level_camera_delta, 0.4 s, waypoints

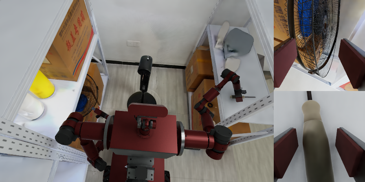R 854 1135 545, 56 83 -8, -14 0 -99, 46. L -355 1336 500, -78 33 54, -38 -92 1, 52. Camera 2082, 2 89 46, 100 -2 0

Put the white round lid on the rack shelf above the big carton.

R463462506500500500524 L498501501500500500501
